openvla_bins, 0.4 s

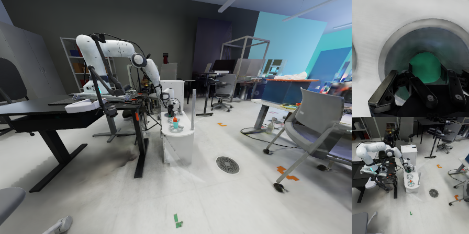R -61 -1 1223, 0 92 39, -43 -36 83, 56. Camera 453, 0 -92 -39

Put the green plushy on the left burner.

131 74 91 128 128 128 46
